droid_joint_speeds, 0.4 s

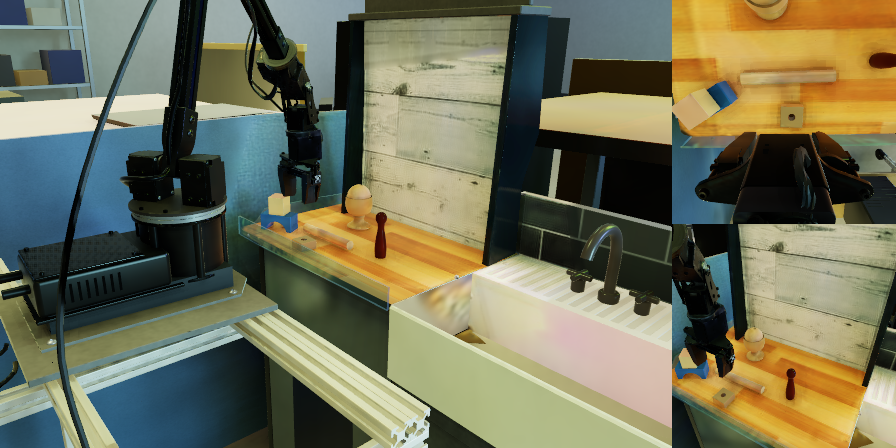R joints 34 20 22 1 47 32, 264 175 92, 2 0 -100, 1 -100 0, 53. Camera -203 -542 324, 57 76 -32, 80 -60 0

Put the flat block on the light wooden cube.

[-0.02, 0.21, 0.04, 0.02, -0.24, 0.00, 0.04]
